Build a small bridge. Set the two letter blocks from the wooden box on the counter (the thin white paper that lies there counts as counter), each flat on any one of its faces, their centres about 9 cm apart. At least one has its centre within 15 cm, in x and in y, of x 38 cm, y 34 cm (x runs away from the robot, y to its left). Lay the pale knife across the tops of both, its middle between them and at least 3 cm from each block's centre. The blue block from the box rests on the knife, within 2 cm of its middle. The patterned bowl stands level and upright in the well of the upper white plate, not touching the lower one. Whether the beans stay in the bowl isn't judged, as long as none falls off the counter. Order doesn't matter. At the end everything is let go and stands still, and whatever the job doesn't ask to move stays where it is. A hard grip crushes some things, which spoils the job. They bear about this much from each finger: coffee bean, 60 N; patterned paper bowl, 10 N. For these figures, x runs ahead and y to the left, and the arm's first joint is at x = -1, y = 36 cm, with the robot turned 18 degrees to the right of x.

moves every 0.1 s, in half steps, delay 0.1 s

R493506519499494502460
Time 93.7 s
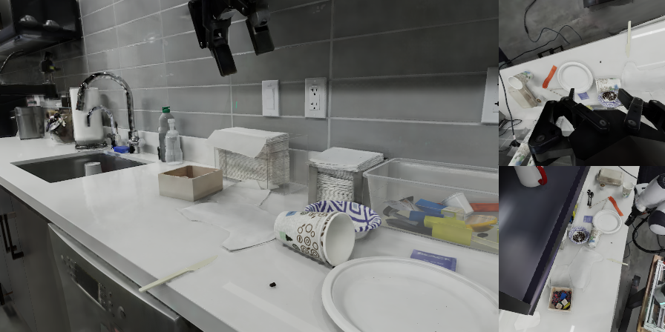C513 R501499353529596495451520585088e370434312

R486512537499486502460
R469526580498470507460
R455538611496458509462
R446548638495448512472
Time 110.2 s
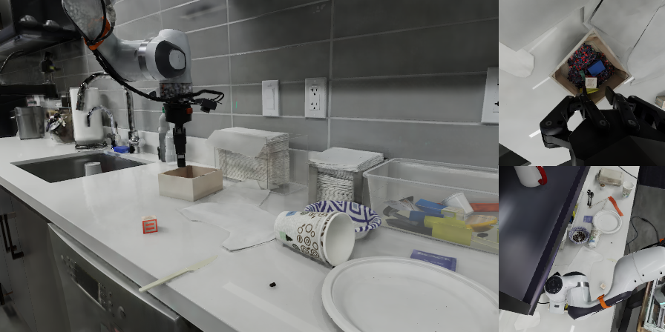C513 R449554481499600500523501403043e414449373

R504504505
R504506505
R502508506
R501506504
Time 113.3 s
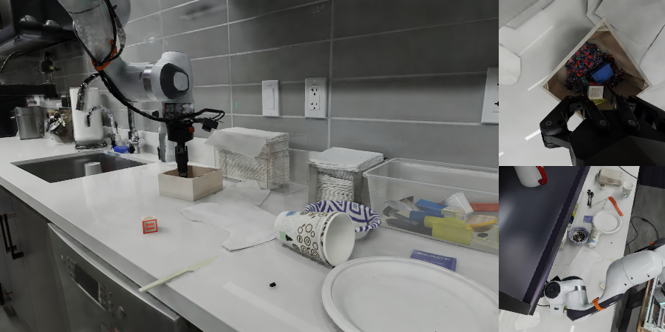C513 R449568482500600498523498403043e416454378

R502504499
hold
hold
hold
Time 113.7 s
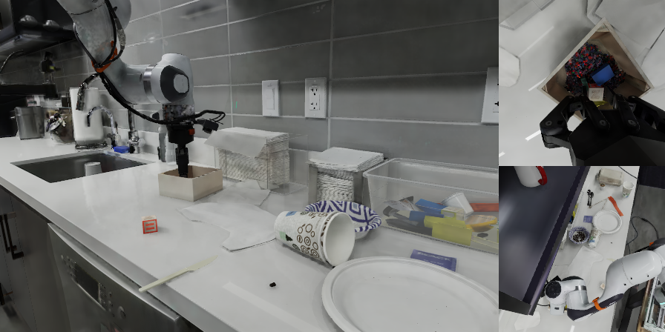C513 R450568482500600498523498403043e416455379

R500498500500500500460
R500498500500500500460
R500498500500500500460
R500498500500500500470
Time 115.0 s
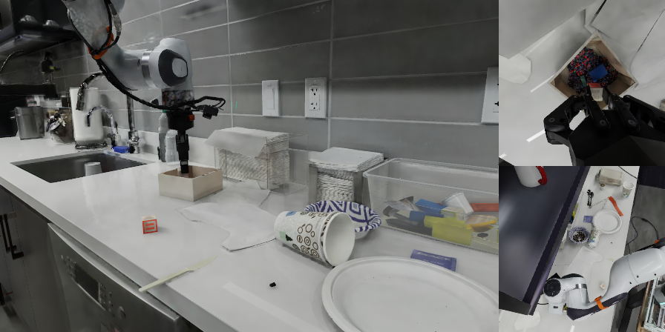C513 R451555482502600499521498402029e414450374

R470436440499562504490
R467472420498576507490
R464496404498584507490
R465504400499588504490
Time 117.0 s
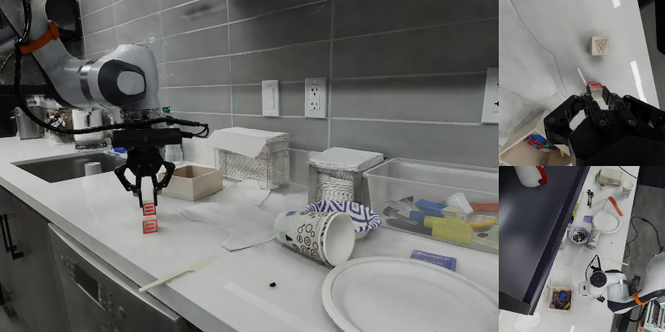C513 R438569437499600499406499466029e401434350

R498510507
R498502507
R500500506
R500498506
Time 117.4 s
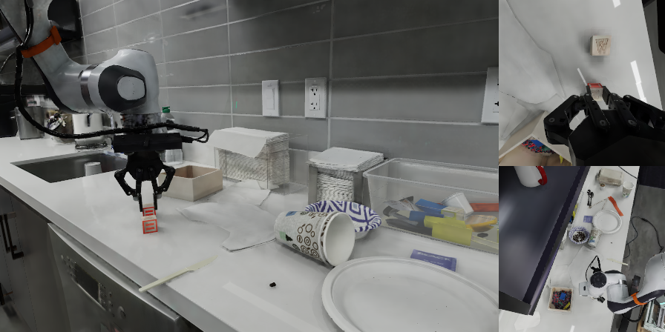C513 R438570437499600499406499466029e401434351

R500498506
R497498505
R497498505
R497498505
R499498504
R499498504
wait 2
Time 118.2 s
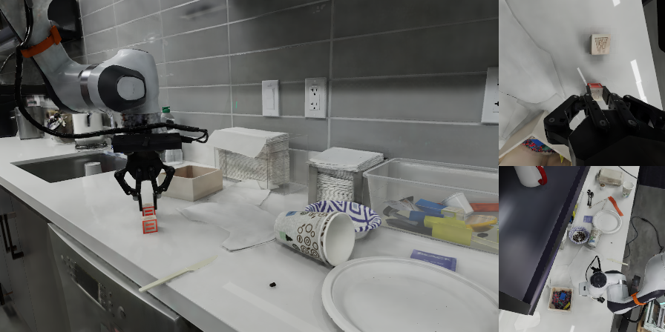C513 R437570438499600500406499466029e401434351

hold
hold
hold
hold
R499502498500500500515
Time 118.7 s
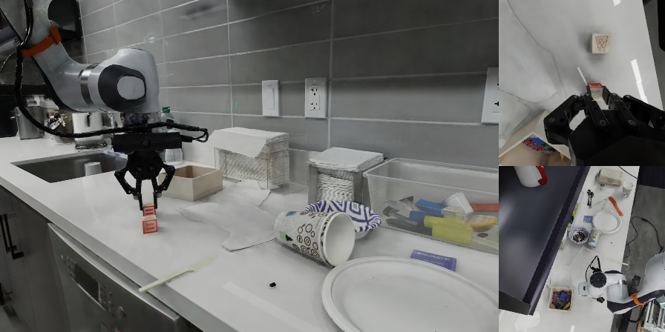C513 R437570438499600500406499466029e401434351

R499502498500500500515
R499502498500500500515
R500500500500500500508
R500500500
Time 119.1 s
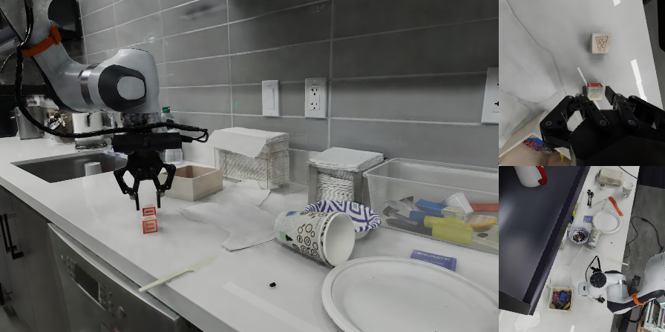C513 R437570438499600500406499466044e401434351

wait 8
R500488500
R500474500
R499446498
R499422496
R508396469498510501500
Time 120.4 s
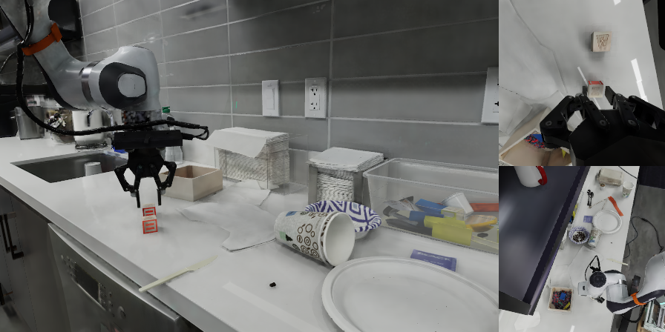C513 R438567439499600500406499467044e400434348

R518380445498520501500
R538398400498542501500
R553422364499560498500
R562450337499570498500
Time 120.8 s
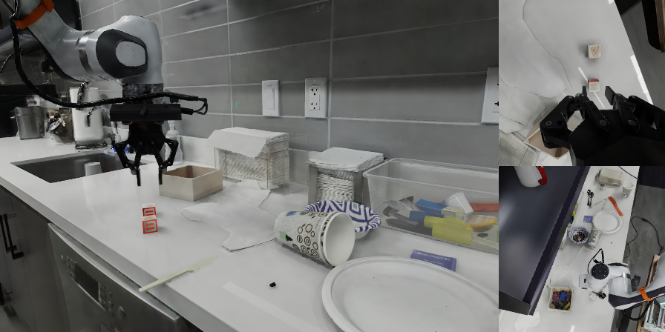C513 R443552432498600500402498483044e395431338

R560468323499576498500
R557474320499578498500
R553474321499578496500
R553474323497578497500
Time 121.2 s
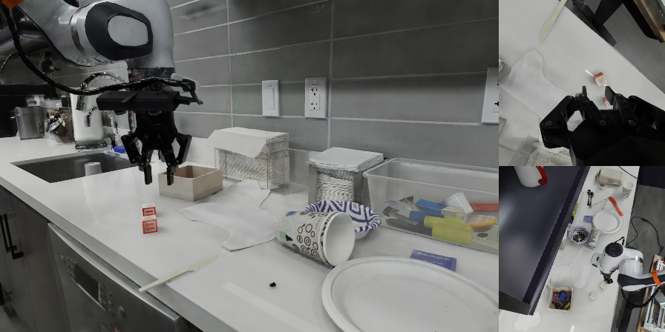C513 R455548409498600501403497522044e388430325

R553474323496576495500
R552492331496578495500
R550512340496578495500
R535552369495556495485
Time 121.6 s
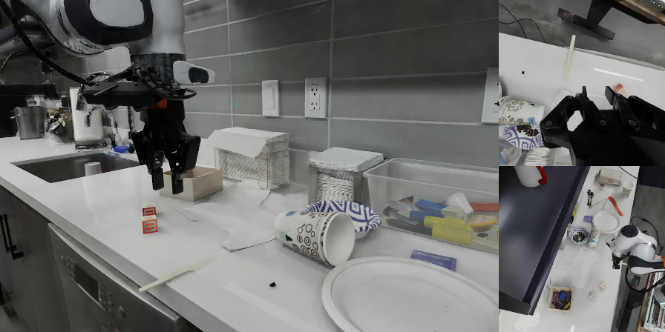C513 R465546385498600502419497559044e382431318

R527584397496532495485
R516598431496514495489
R508600454495506497500
R506582469
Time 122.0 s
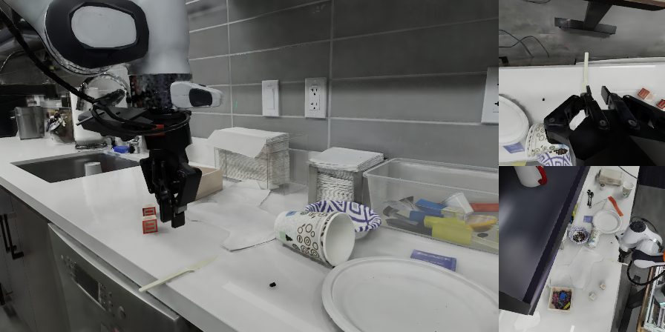C513 R468558374499600502428497570029e383431319

R508562477
R507538481497498497500
R508520483496498495500
R504508484496496495500
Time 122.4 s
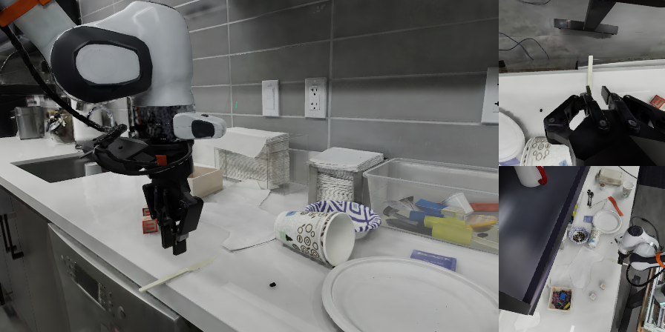C513 R469565373498600501429498571029e388430322

R504502484497496497500
R502502485
R502502485
R502502485
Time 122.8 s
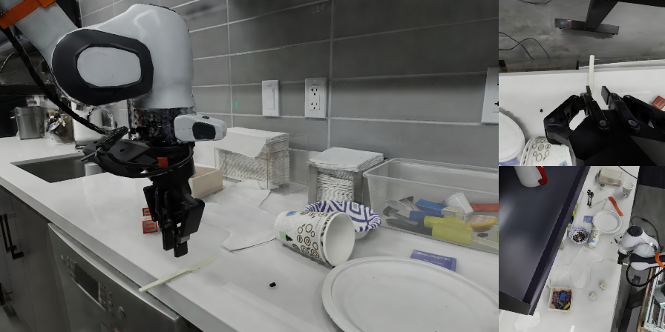C513 R469565372499600500429499570029e389430323

R499502490
R498500494
hold
R498496501
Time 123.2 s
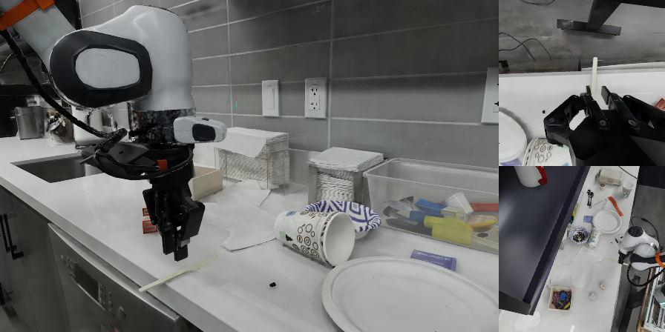C513 R469566371499600500428500570029e388430323

R498496501
R498496501
R498496501
hold
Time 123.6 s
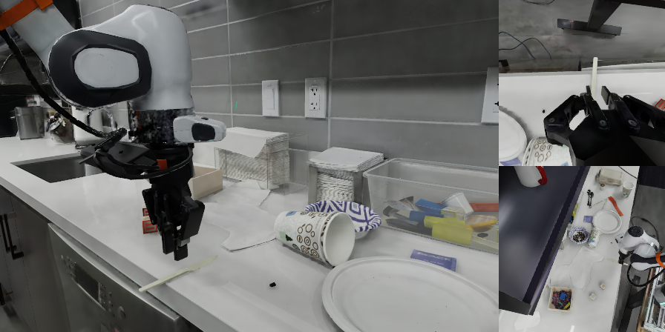C513 R469566371500600500428500569029e388430322

hold
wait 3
R498514501
R496526499
R498536499
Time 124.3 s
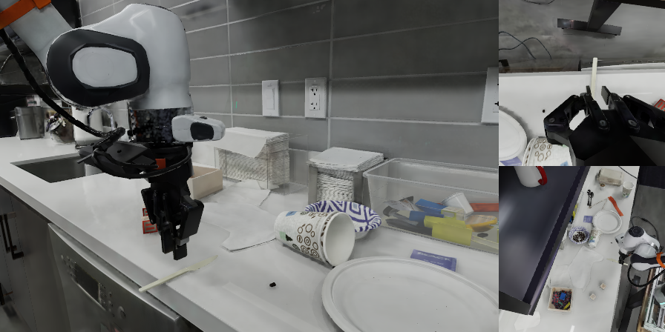C513 R469566371500600500428500569029e388430323

R500544500
R503542503
R505538505
R507532504
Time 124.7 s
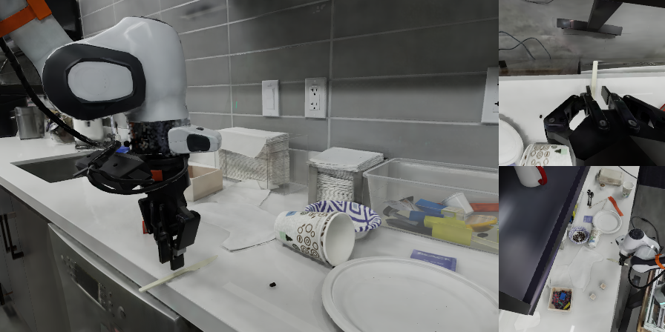C513 R468570370500600500428500569029e390430324

R508528506
R505524505
R505524505
R505520505
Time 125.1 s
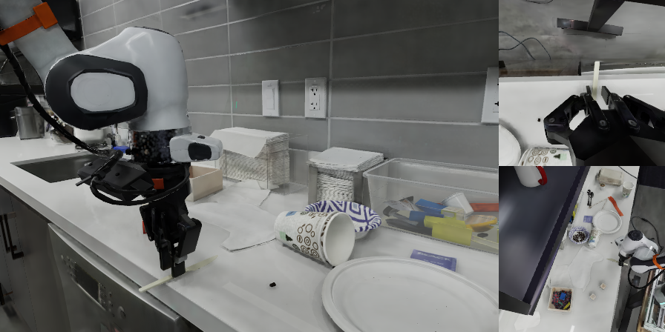C513 R468573370500600499428500569029e393430326

R505516505
R506512507
R506510507
R504508505
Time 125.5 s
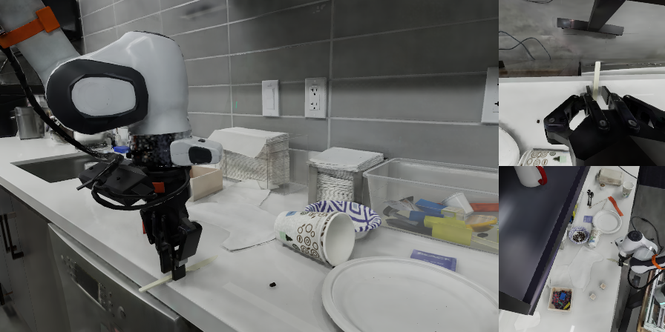C513 R468574370500600499428500569029e394430327

R504506505
R504502505
R504500505
R504500505
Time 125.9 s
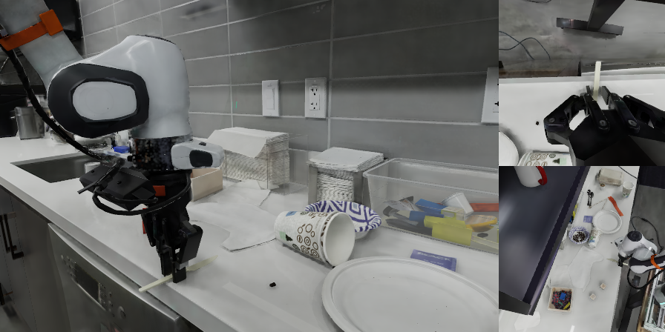C513 R469575370500600500428500569029e395430327

R503500503
hold
hold
hold
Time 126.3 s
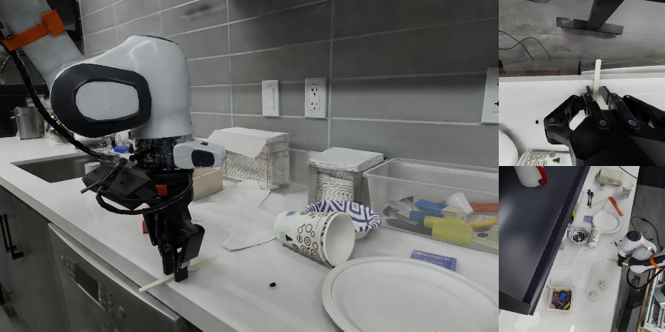C513 R469575371500600500428500569029e395430328

R498502499
R498504499
R498504499
R498504499
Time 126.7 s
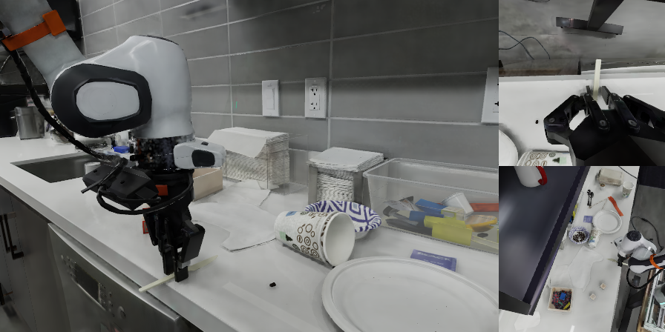C513 R469575371500600500428500569029e395430328

R498504499
R498504499
R498504499
R498504499
R498504499
R498504499
R498504499
R498504499
R498504499
R498504499
R498504499
R498504499500500500470
R498504499500500500470
R498504499500500500473
R497504497500500500484
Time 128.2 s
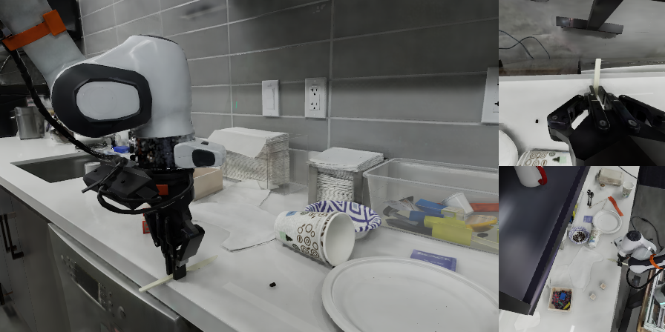C513 R469575371500600500428500569010e395430328

R497504497500500500489
R497504497500500500489
R497504497500500500489
R497504497
R497504497
R497504497
R497504497
R497504497
R497504497
R497504497
R497504497
R497488497
R497472497
R497432497
R497392497
R498340501
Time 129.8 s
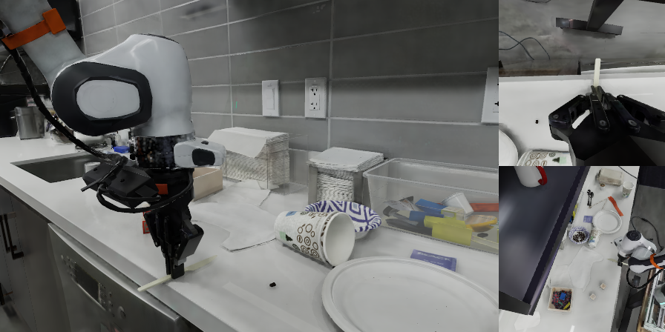C513 R469572371498600499428499569010e392430325

R499300502
R487318520502478493490
R474350539500458494490
R458408558498434494490
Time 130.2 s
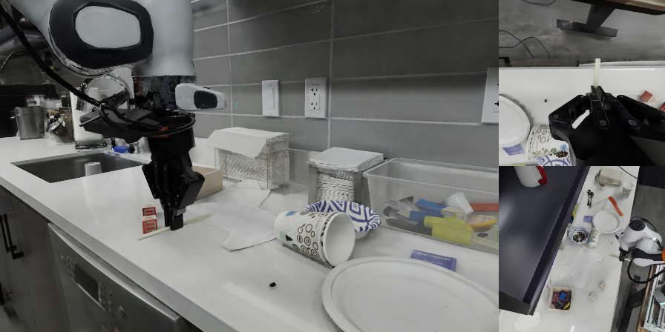C513 R468550375498600502423498563010e381431317

R451452570496420495490
R452478578497412497490
R455488582497410497490
R462492584497408497490
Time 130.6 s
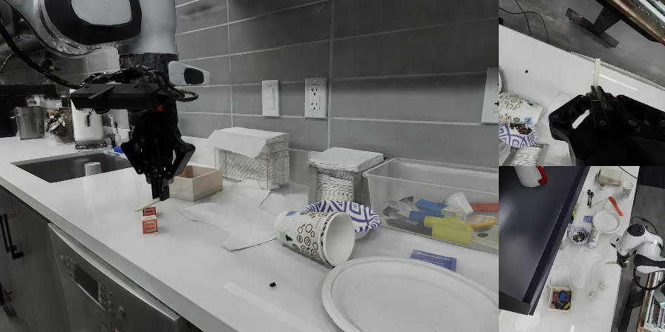C513 R460547387498600501403498525010e380431313

R466496587499408496490
R468500592499414496490
R468506599501420496490
R459520618501446496490
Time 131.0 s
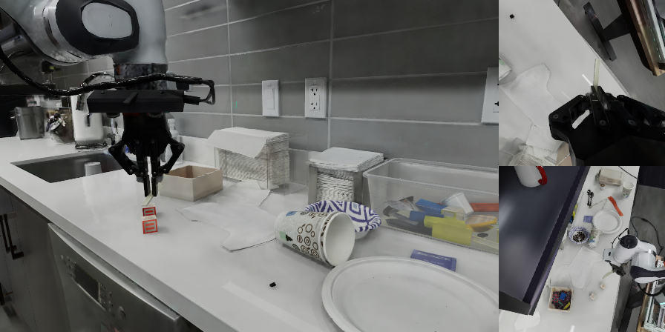C513 R452550399499600500402499479010e385431317

R451532635501470498490
R451538633499488498490
R455540625
R472542598
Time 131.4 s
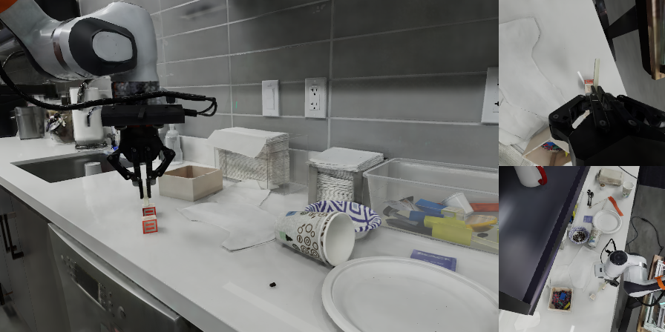C513 R443557416499600500406499466010e392430328

R484540575
R497534549
R503526532
R504508522503504497490
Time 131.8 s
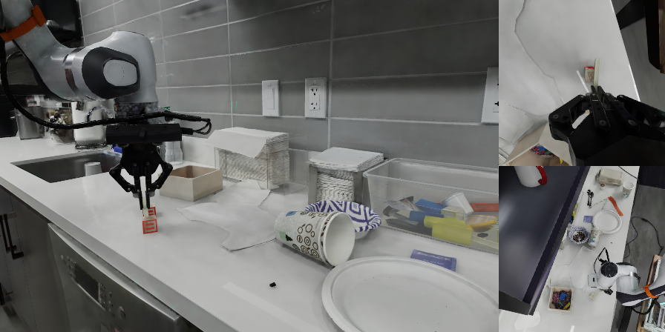C513 R441566423499600499406498465010e396431339

R503492518503504497490
R503480518503504497490
R502478516503504497490
R502478516503504497490
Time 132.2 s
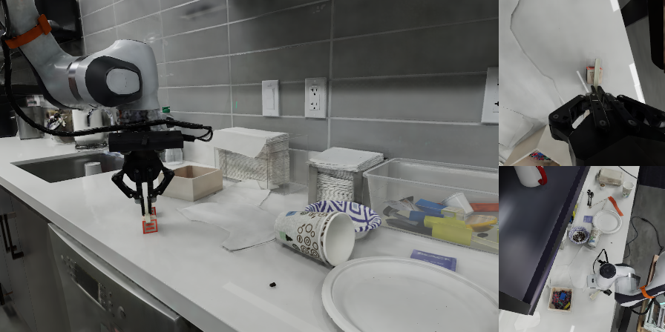C513 R441568424499600499406498465010e398432341

R502478516503504497490
R501480512
R502484506
R502488499
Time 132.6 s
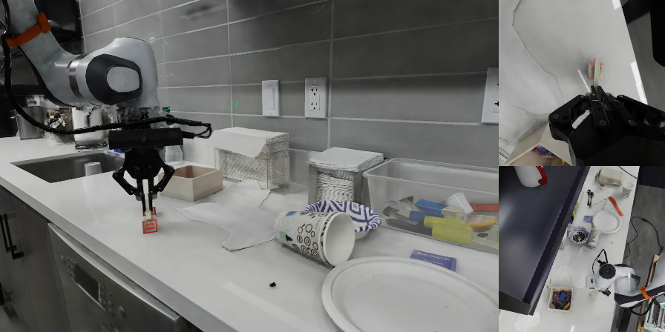C513 R441566426500600500406500466010e397431341

R502492493
R502494491
R500496492
R498498492
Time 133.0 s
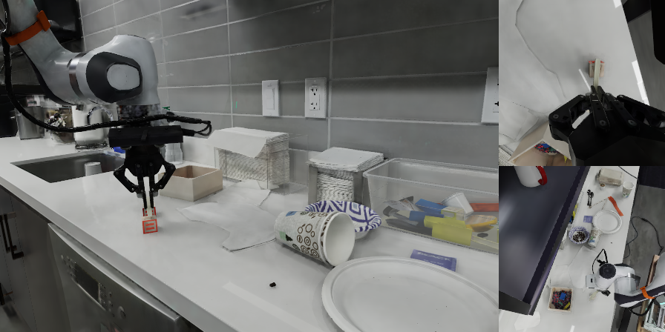C513 R442565427500600501405500467010e397431341

R497500490
R498500492
R498502492
R498502494
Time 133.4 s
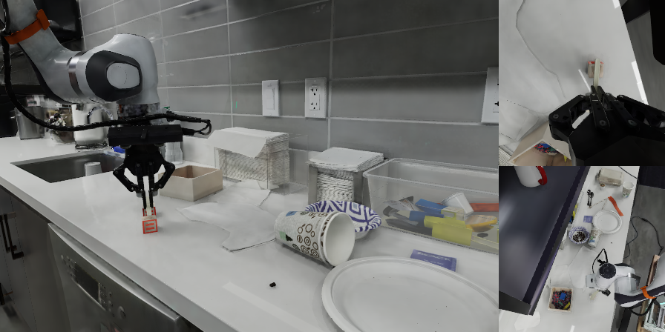C513 R441565426500600500406500467010e397431340

R499502496
hold
hold
hold
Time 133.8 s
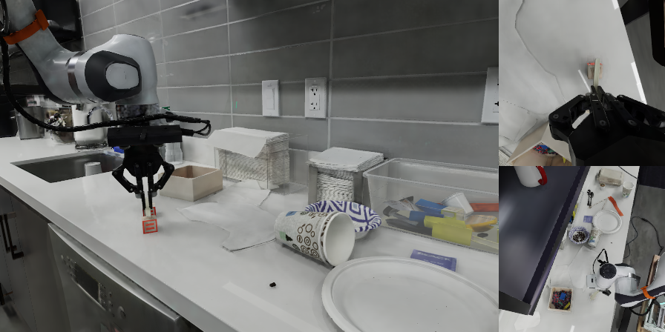C513 R441565426500600500406500467010e397431340

hold
R502506499
R502512499
R502516499
R502518501
R505516505
R507514509
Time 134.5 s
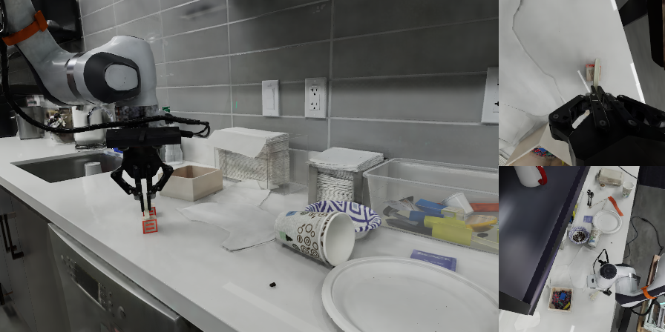C513 R441566424499600499406499467010e397431340

R507512509
R507512510
R507510510502500499519
R507510510502500499519
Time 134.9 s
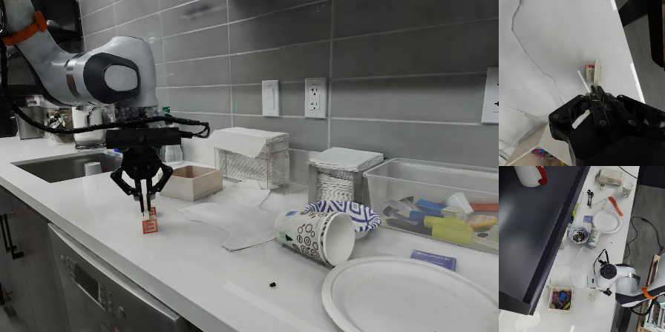C513 R441566424500600499406499467010e397431340

R507510509502500499519
R504508507500500500510
R504506505
R501502504
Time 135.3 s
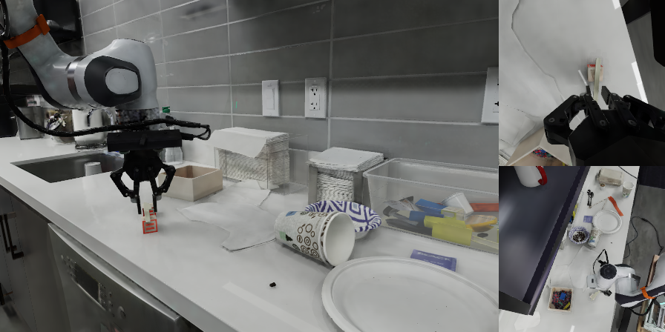C513 R441568425500600500406500467029e397432341

R502498506
R502496506
R501496504
hold
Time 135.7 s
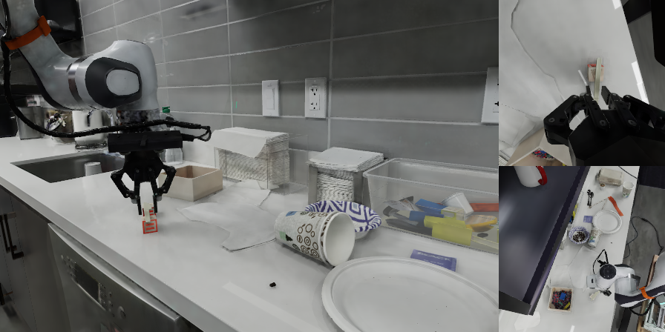C513 R441568425500600500406500467029e398432342

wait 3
R499486498
R499470498
R499438498
R499408496
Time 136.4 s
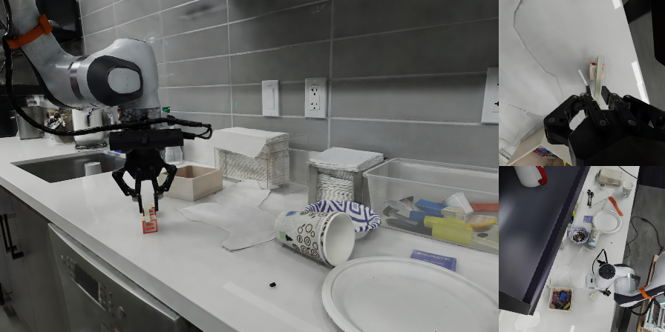C513 R442566426500600500406500467029e397431341

R508386529500488500507
R518376563501478502507
R531408608499462504505
R539446643498450507500
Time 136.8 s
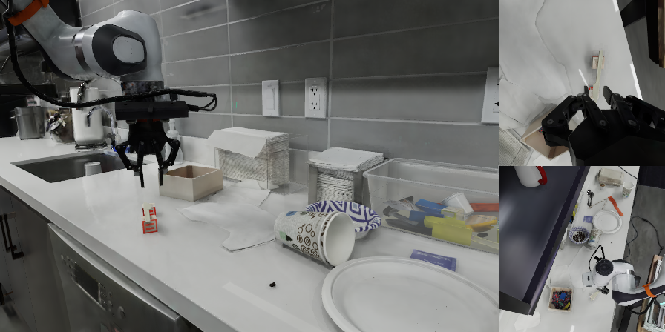C513 R445549434500600500408500460037e397432340

R546484668494444508500
R549510686491442511500
R551526685491442511500
R552534683491442511500
